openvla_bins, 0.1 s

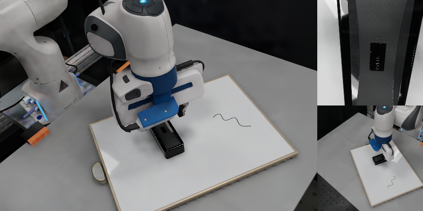R 7 29 794, 11 71 69, -92 34 -20, 78. Camera 664, -12 -70 -70

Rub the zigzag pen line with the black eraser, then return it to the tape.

128 131 131 128 128 128 255
